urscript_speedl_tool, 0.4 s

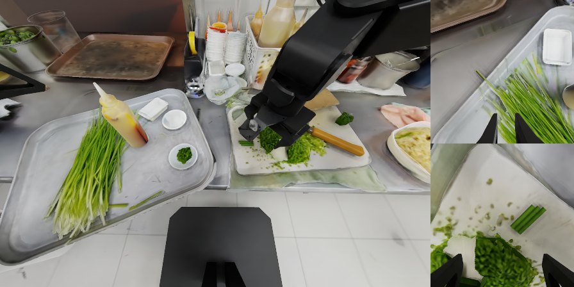R 120 271 182, -4 100 -4, -64 0 77, 70. L -368 177 240, 28 75 60, 90 1 -43, 15. Base. Camera 340, 0 86 50, 100 0 0

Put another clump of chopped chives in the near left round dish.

speedl(in_tool([-0.024, -0.013, 0.000, 0.00, 0.00, -0.08]), a=5) # right
rq_move(75) # right
speedl(in_tool([0.000, 0.000, 0.000, 0.00, 0.00, 0.00]), a=5) # left
rq_move(213) # left
set_base([0.000, 0.000, 0.000])
